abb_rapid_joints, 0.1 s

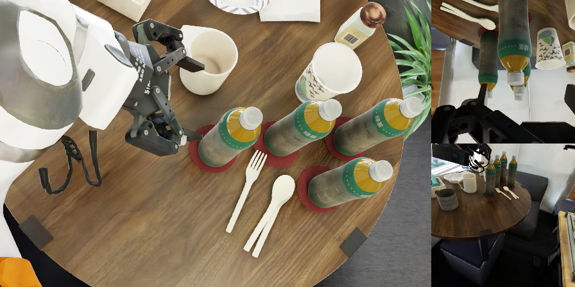R joints 37 33 -18 -72 -38 80 116, 638 65 239, -7 -79 -61, 100 -9 0, 89. Camera 446 202 848, 22 -24 -95, -6 -97 24
MoveAbsJ [36.7,32.6,-18.1,-72.4,-37.8,80.3,115.6], vmax, fine, tool0;
g_MoveTo 88.5;

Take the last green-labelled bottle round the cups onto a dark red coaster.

Stop;
